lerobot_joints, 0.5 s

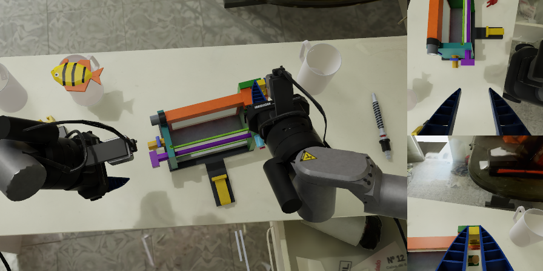R joints -63 -54 78 -113 -2 58 -1, 518 -79 193, 82 24 -51, 27 -96 -1, 15. L joints -25 78 -27 -117 90 61 128, 342 201 182, 15 -48 -87, -96 -29 0, 45. Camera 138 31 1125, 28 1 -96, 2 -100 0
{"right_j1.pos": -63.5, "right_j2.pos": -54.0, "right_j3.pos": 78.2, "right_j4.pos": -113.4, "right_j5.pos": -2.4, "right_j6.pos": 57.7, "right_j7.pos": -0.7, "right_grip.pos": 15, "left_j1.pos": -25.4, "left_j2.pos": 77.6, "left_j3.pos": -26.9, "left_j4.pos": -117.0, "left_j5.pos": 90.5, "left_j6.pos": 61.2, "left_j7.pos": 128.3, "left_grip.pos": 44}

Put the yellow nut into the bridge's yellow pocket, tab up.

{"right_j1.pos": -62.3, "right_j2.pos": -53.3, "right_j3.pos": 78.3, "right_j4.pos": -112.2, "right_j5.pos": -1.0, "right_j6.pos": 57.0, "right_j7.pos": 0.0, "right_grip.pos": 0, "left_j1.pos": -25.4, "left_j2.pos": 77.6, "left_j3.pos": -26.9, "left_j4.pos": -117.0, "left_j5.pos": 90.5, "left_j6.pos": 61.2, "left_j7.pos": 128.3, "left_grip.pos": 44}
